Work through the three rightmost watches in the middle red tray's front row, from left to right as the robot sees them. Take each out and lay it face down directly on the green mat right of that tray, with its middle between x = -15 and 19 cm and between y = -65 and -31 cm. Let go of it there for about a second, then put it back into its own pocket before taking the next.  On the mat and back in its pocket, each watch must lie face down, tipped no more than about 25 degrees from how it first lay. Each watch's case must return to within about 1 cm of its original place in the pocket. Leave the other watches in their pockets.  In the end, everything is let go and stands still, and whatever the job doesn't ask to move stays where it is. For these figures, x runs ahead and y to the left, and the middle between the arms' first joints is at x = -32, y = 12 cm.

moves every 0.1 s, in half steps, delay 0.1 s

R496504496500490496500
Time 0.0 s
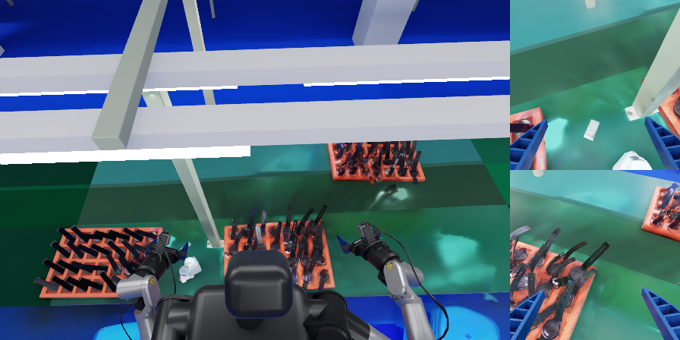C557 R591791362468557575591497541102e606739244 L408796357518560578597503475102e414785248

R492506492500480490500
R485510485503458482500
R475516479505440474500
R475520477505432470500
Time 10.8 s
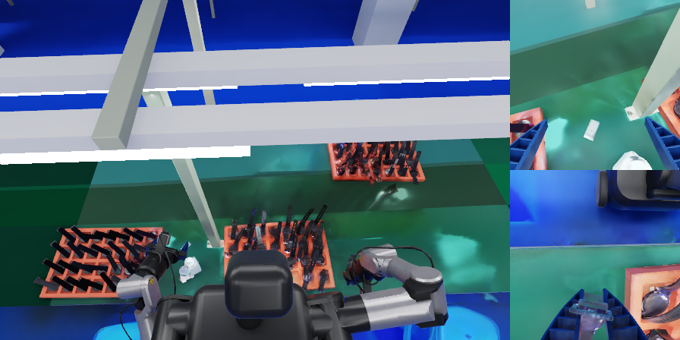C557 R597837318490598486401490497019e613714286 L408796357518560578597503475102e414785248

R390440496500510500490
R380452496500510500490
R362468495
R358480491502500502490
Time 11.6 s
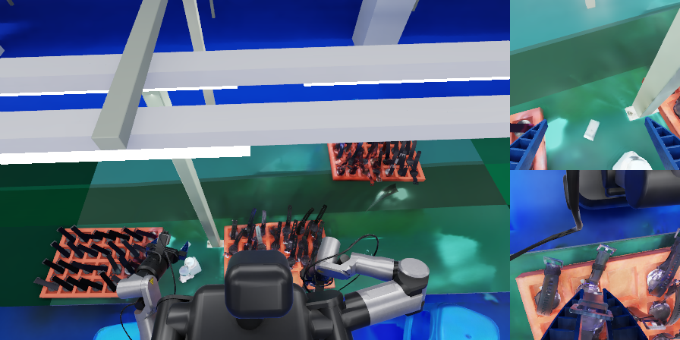C557 R547824316491599488401492508019e609729297 L408796357518560578597503475102e414785248

R428566501
R466578507498496502490
R496568502
R498550492498496500490e488512510
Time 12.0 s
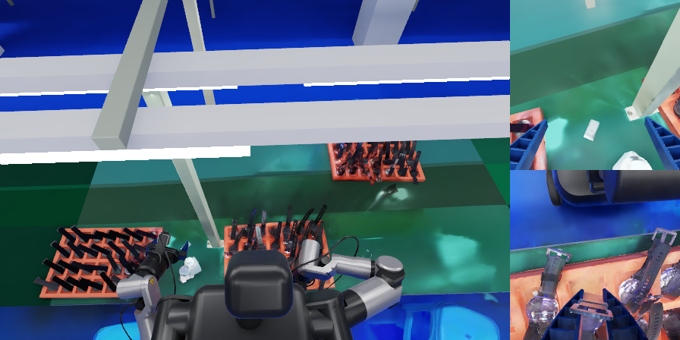C557 R534837318489599488401490506019e601747304 L408796357518560578597503475102e414785248

R502534494e494500512
R504526496
R502516500
R500506496
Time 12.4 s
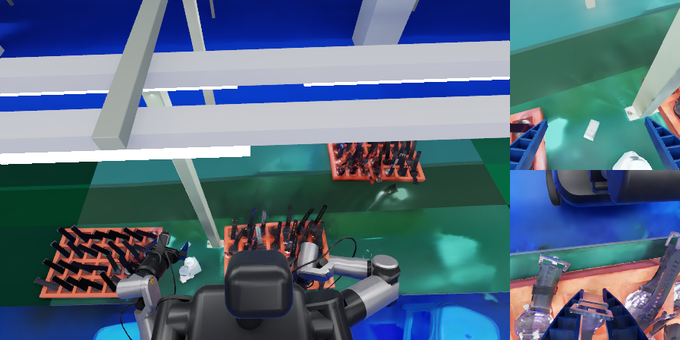C557 R534843318490599488401490504019e600749305 L408796357518560578597503475102e414785248

R500502496
R500502496
R500502496
R500502496
R502502496
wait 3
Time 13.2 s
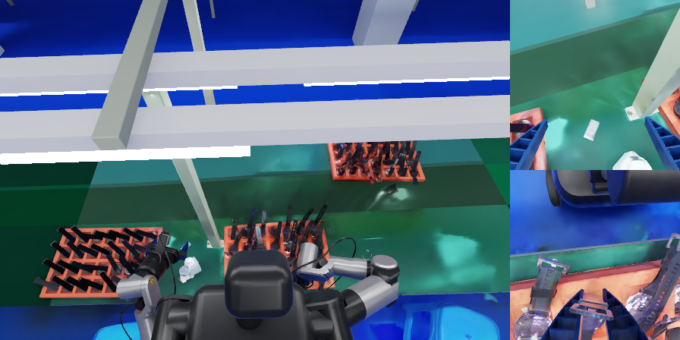C557 R534844317490599487401490504019e599749305 L408796357518560578597503475102e414785248

hold
R500500500500500500519
R500498500500500500519
R502484502500500500512
R504472504
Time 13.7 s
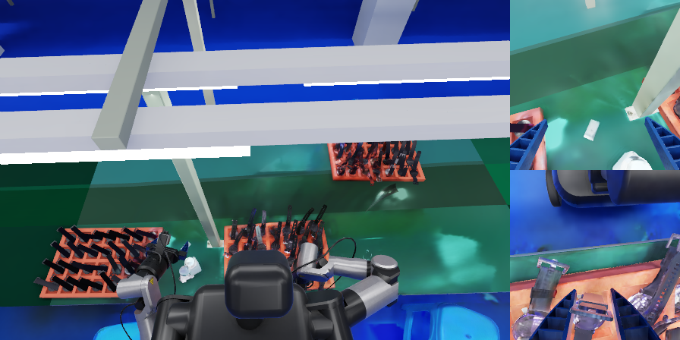C557 R534844317490599487401490504035e599749305 L408796357518560578597503475102e414785248

R505442514
R505418518e513440520
R523420521496516496500e515430517
R541432520492532490500
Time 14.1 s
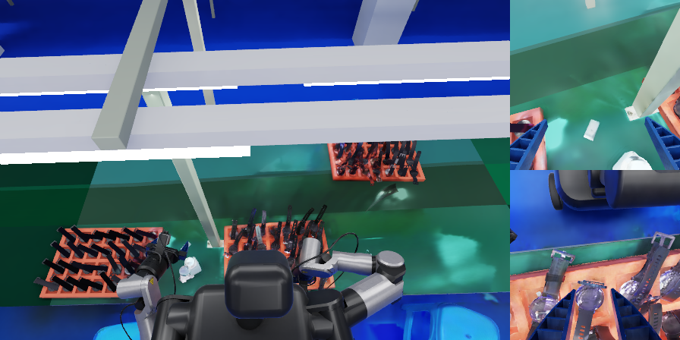C557 R535834317489598486401490505036e602742307 L408796357518560578597503475102e414785248

R551466520488540488500
R551492518486544488500
R543510516490536490500
R530514509494522494500
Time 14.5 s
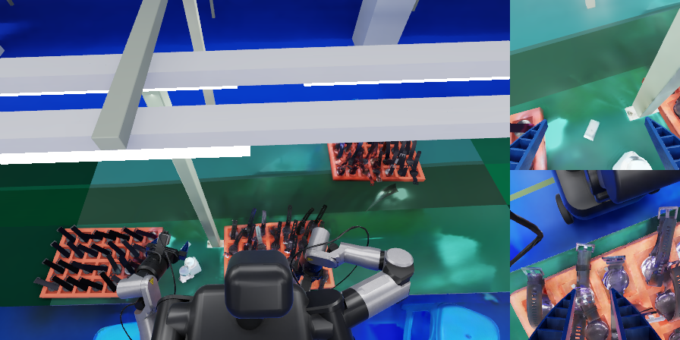C557 R545826320492597478406500534036e605733306 L408796357518560578597503475102e414785248

R514508503496510498500e500488506
R506502502e498486508
R502498504
hold
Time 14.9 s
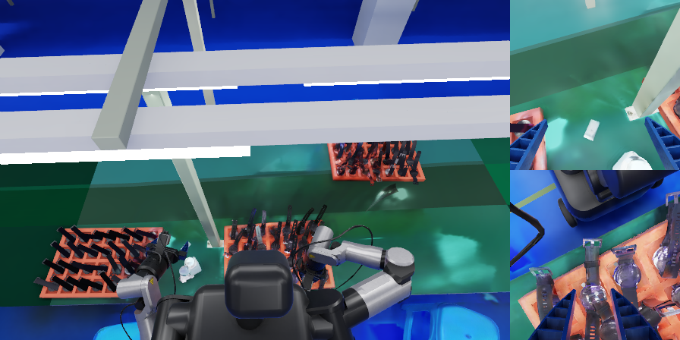C557 R548828320493597477408503540036e605732306 L408796357518560578597503475102e414785248

hold
hold
R498518496
R498538492
R497562482498502498500
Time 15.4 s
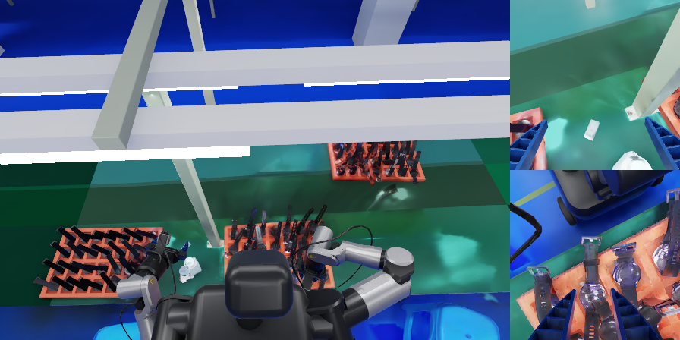C557 R548830321493597477409503540036e604733307 L408796357518560578597503475102e414785248

R497574478
R495564476
R497548480
R496530488
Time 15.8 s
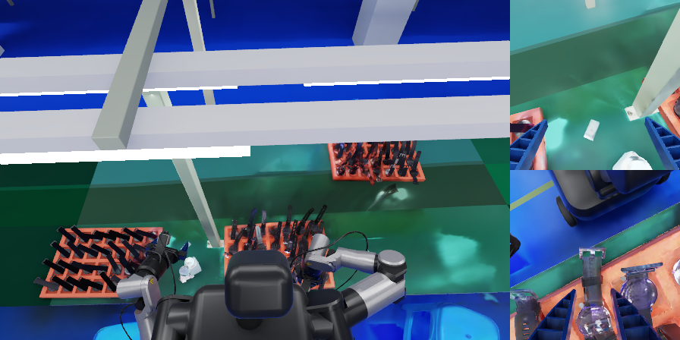C557 R547842318494597477409504541036e603740306 L408796357518560578597503475102e414785248

R498520492
R498510496500500500473
R498504496500500500473
R498500498500500502485
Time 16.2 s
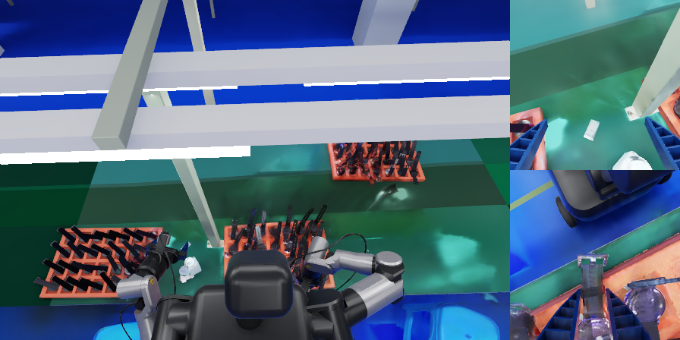C557 R547846317494597477409504541022e602743306 L408796357518560578597503475102e414785248

R498500498500500502491
R498500498500500500491
R498500498500500500491
hold
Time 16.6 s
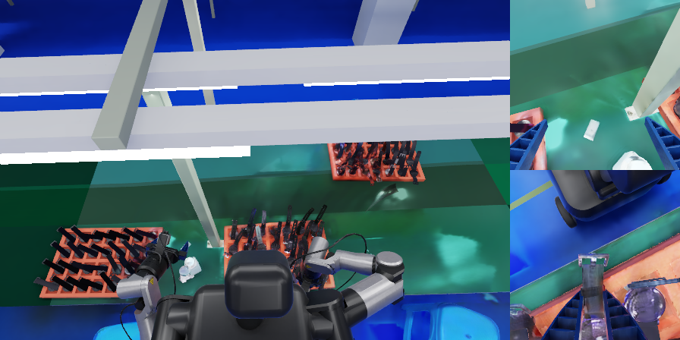C557 R547846317493597477409504541019e602743306 L408796357518560578597503475102e414785248

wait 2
R500494496492502500490
R498488492486502499490
R500484500484504495490
R498482504482506495490
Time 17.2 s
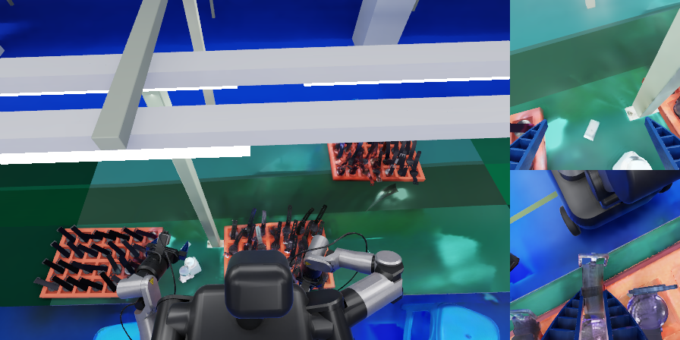C557 R547844314493595470410507542019e601743307 L408796357518560578597503475102e414785248

R496480504476508493490
R498480500472510489490
R496478498470510491490e462496549
R496476492466508493490e460492551
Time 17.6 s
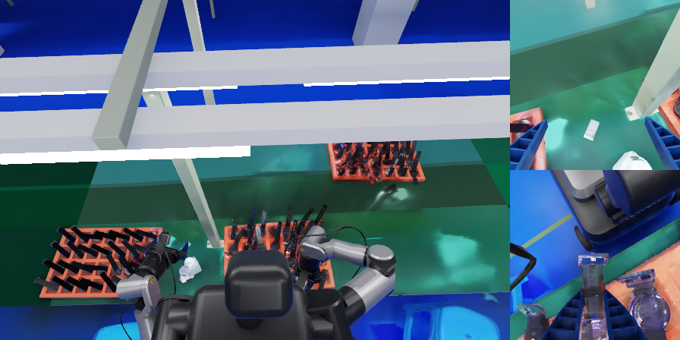C557 R547841314496590456412518545019e597745312 L408796357518560578597503475102e414785248

R504478500470504487490
R502476496471500485490
R498470488476498487490
R497466486486498490490e473476533
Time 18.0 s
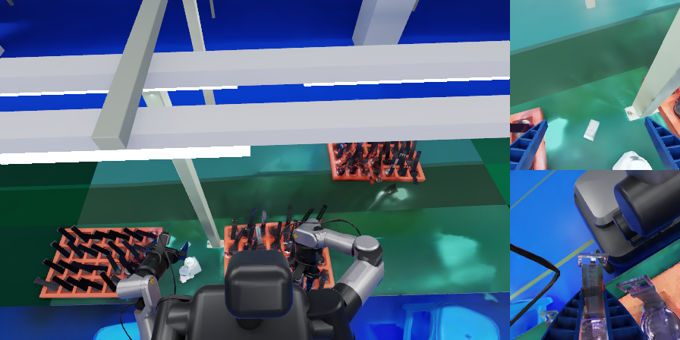C557 R546835310500575434416536541019e588745322 L408796357518560578597503475102e414785248

R499458484500492494490e499452522
R503454486512486498490
R526456495528490509490
R546460506539498517490
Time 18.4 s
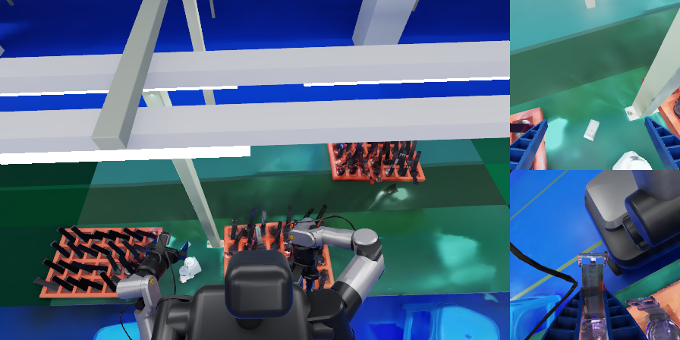C557 R546827307505577436415537537019e589737323 L408796357518560578597503475102e414785248

R585476519539502517490e595398409
R609494524535502515490e580408397
R627520527532502509490
R627538523530502507490
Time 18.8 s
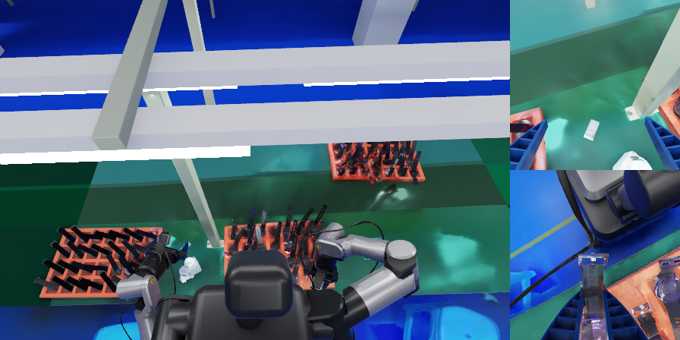C557 R562824312495591460411514543019e606720307 L408796357518560578597503475102e414785248

R623550516520500503490
R626554509514498499490
R602562508510498498490
R588564503508498496490
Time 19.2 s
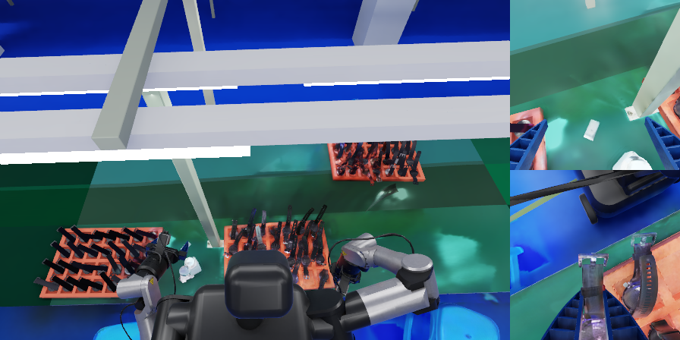C557 R586835316492596474409504542019e611715296 L408796357518560578597503475102e414785248

R556560502
R536554499
R516540501
R508528498e500528500
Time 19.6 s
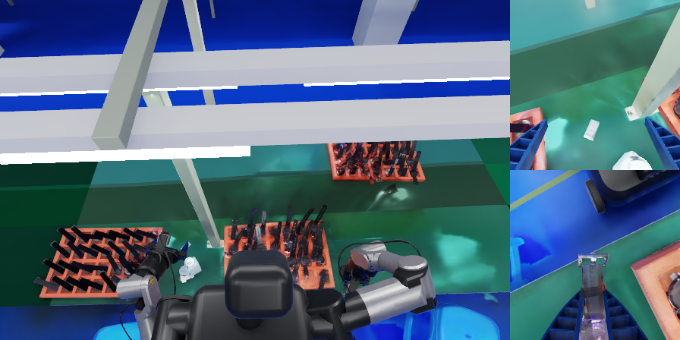C557 R595845317493597477409503541019e611720296 L408796357518560578597503475102e414785248

R502514498500500500522e500516496
R500504500500500500522
R502500502500500500516
hold
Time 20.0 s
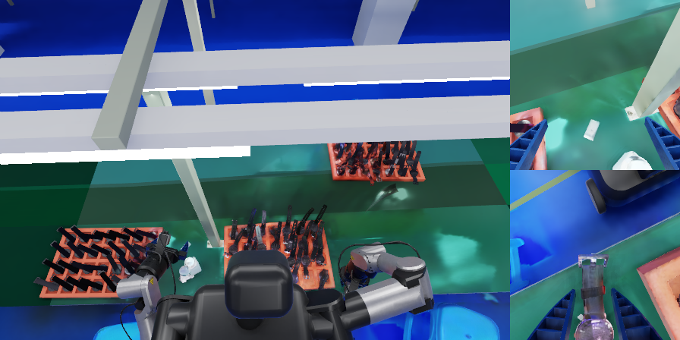C557 R596848317493597477409504541038e611723296 L408796357518560578597503475102e414785248

hold
hold
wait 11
R500500500500500500470
R500500500500500500470
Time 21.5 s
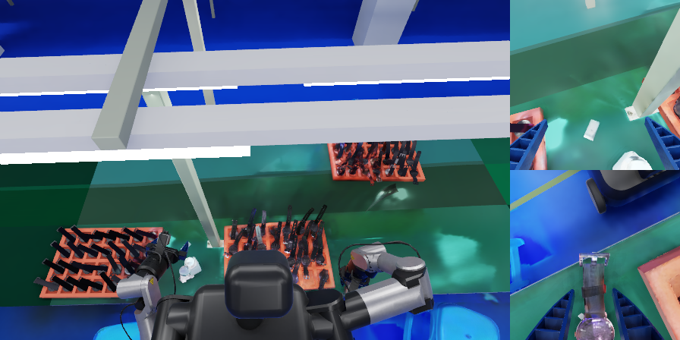C557 R597848317493597477409504541034e611723296 L408796357518560578597503475102e414785248

R500500500500500500481
R500500500500500500491
R500500500500500500491
R500500500500500500491
R496482500
R492466500
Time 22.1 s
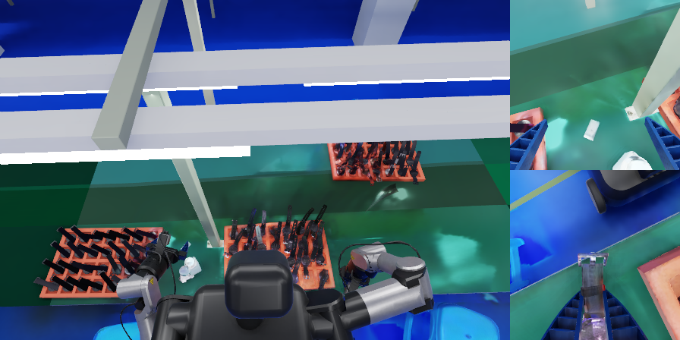C557 R596848317493597476409504541019e611723296 L408796357518560578597503475102e414785248

R474448499498502500490
R458438496
R430434497494504500490
R414434495490506500490
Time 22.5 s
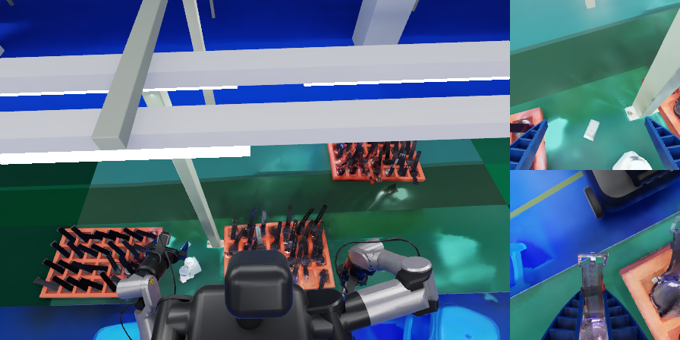C557 R590838315493596474410505543019e611717295 L408796357518560578597503475102e414785248

R394440496488504500490
R384446490484502499490
R377458482476498495490
R379470476470496491490
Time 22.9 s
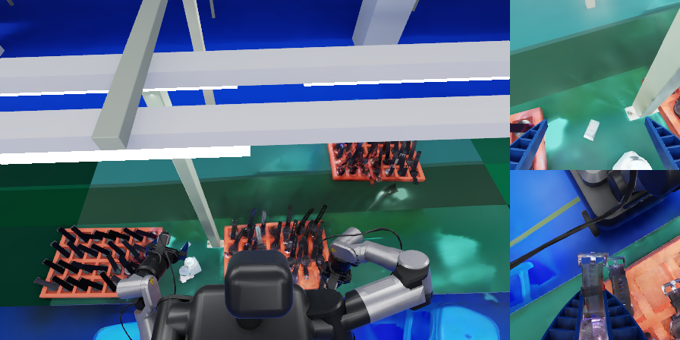C557 R570826312494593463413514547019e608719302 L408796357518560578597503475102e414785248

R385488480466494489490e430584600
R400500486467496485490e410584599
R432524496466500487490
R466544503466502489490
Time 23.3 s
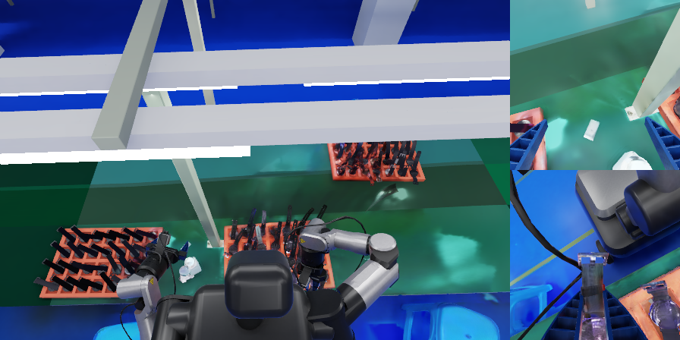C557 R549824308503581441414532540019e595733319 L408796357518560578597503475102e414785248

R494552512478508491490
R501548516490510498490e465516521
R507540516506508504490e496488508
R511536522518504507490
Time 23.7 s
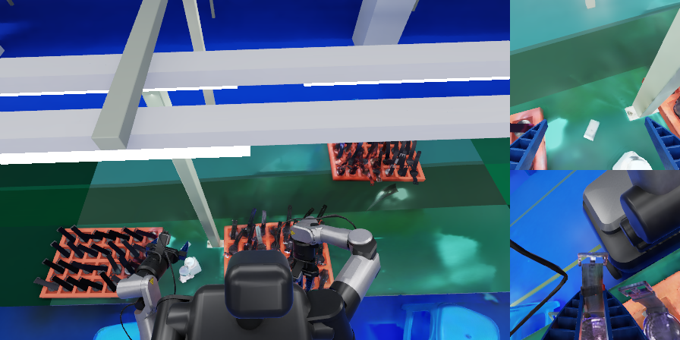C557 R546833310502573432416539539019e585741326 L408796357518560578597503475102e414785248

R507526516526500509490
R506524510530498511490
R504520502532494511490e539466477
R506518500530492507490e533470479
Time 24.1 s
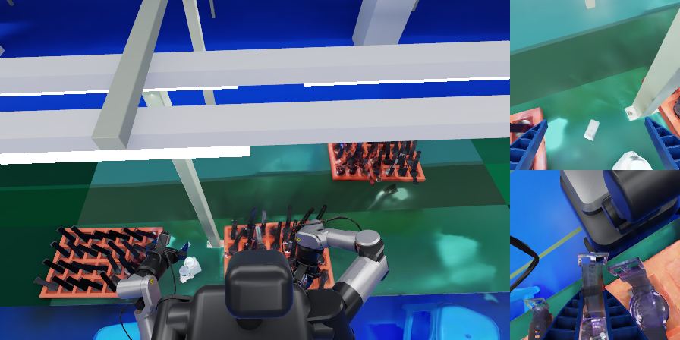C557 R546839315496585448414524545019e590737323 L408796357518560578597503475102e414785248

R506514500528490507490
R504516502526492509490
R504516494522494507490
R504516494518494505490
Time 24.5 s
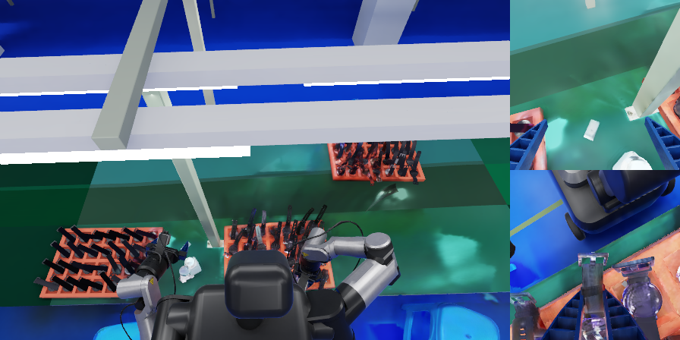C557 R547843318494594467410510543019e596733318 L408796357518560578597503475102e414785248

R502512494514494505490
R502512494512496502490
R502508492
R500502492
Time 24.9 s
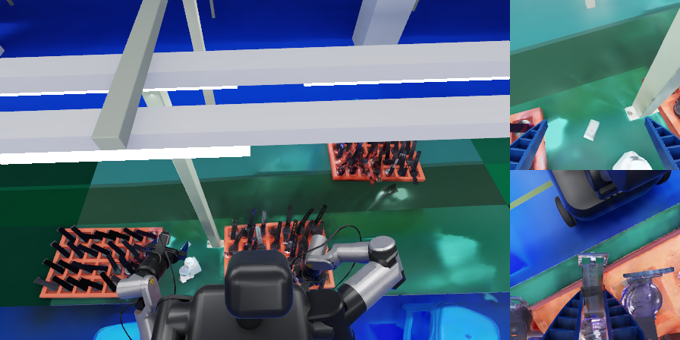C557 R547845318493597477409503541019e599732316 L408796357518560578597503475102e414785248

R502500494
R502500496
R502502496
R502502496
R502502496
hold
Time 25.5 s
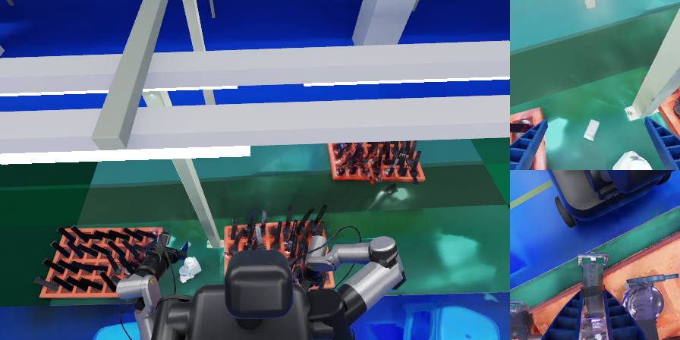C557 R547845317493597477409503541019e599732315 L408796357518560578597503475102e414785248

hold
R500500500500502500518
R500498500500500498518
R502484504500500500517
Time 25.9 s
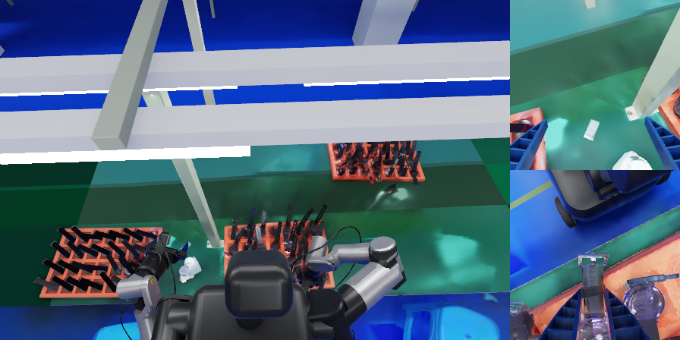C557 R547845317493597477409503541028e599732315 L408796357518560578597503475102e414785248

R500468508500500500506
R505436522
R505412530
R535420539514498499500
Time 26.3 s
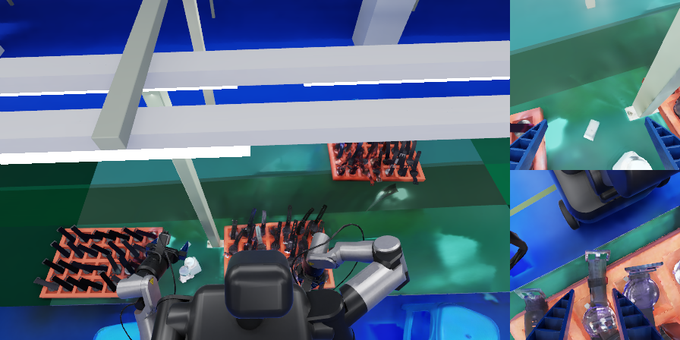C557 R549837318494597475409505542039e601727313 L408796357518560578597503475102e414785248

R563436540524498495500
R581458529528500493500
R581474525530498493500
R564488508520500493500
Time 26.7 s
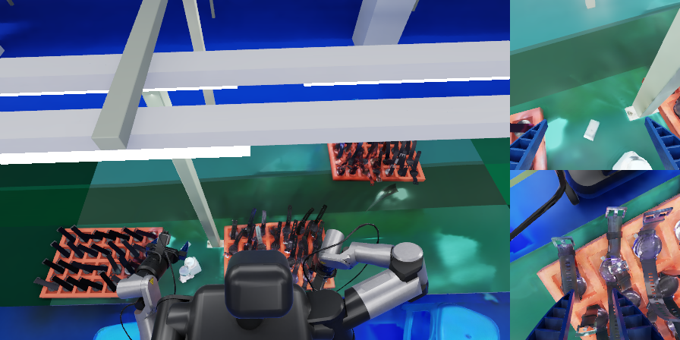C557 R562826325497600492409501541039e607714304 L408796357518560578597503475102e414785248

R544496500512500494500
R518500499
R506500496
hold
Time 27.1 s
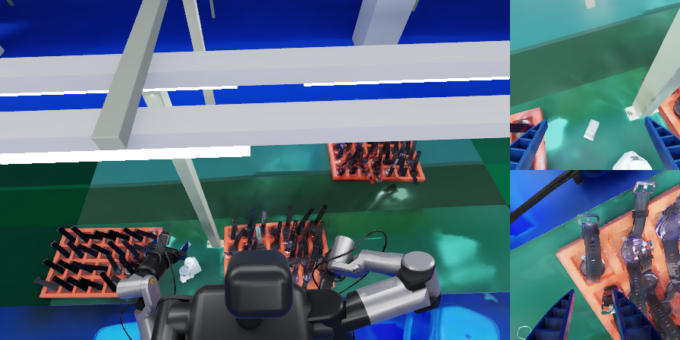C557 R569825326501600500409501540039e610710296 L408796357518560578597503475102e414785248

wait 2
R498516502
R498534500
R500556496
R500568496498502502500
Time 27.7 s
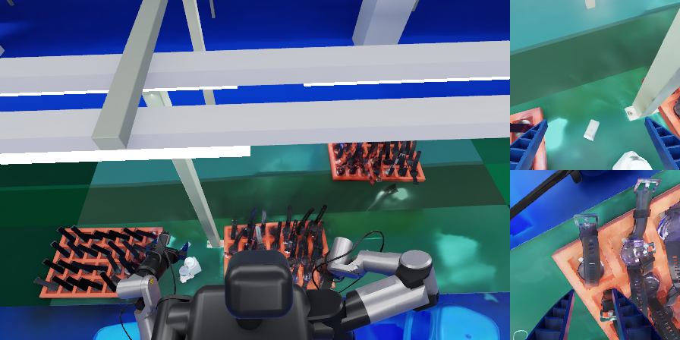C557 R569829326500600501408500540039e610713298 L408796357518560578597503475102e414785248

R500558496
R502544496
R500528498
R500518496
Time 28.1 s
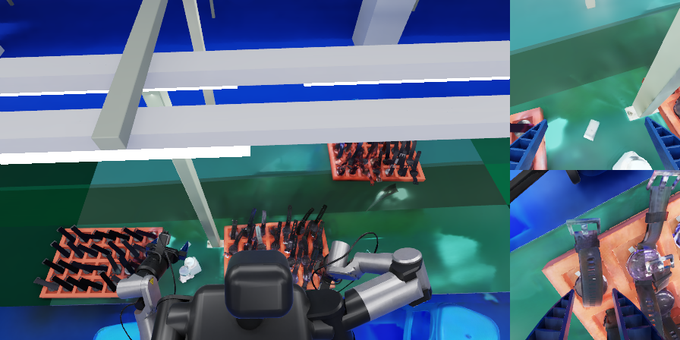C557 R569839326500600500409500541039e609719301 L408796357518560578597503475102e414785248

R500508498500500500470
R500502500500500500470
R500500500500500500481
R500500500500500500491
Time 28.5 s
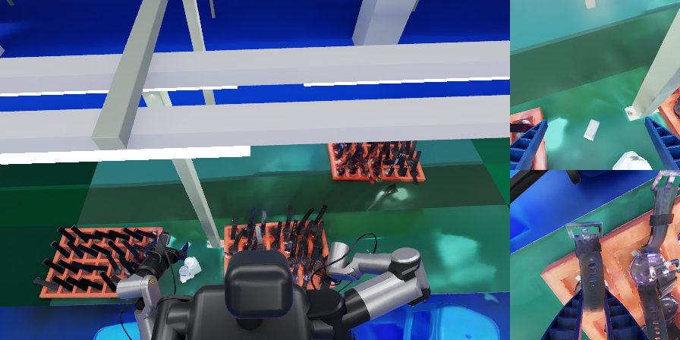C557 R569841326500600500409500541019e608721302 L408796357518560578597503475102e414785248

R500500500500500500491
R500500500500500500491
R496492500
R492482498
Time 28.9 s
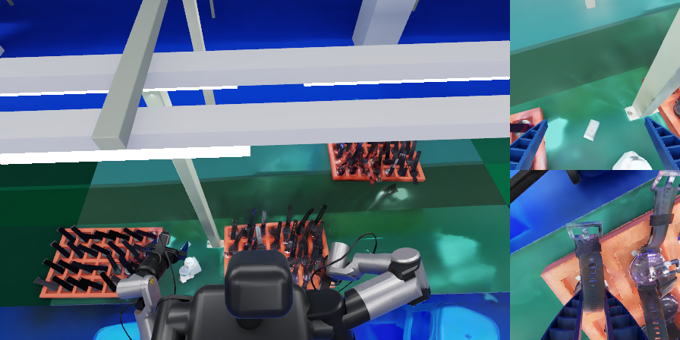C557 R569841326500600500409500541019e608720302 L408796357518560578597503475102e414785248

R496470502
R504464506
R536466509
R566470508
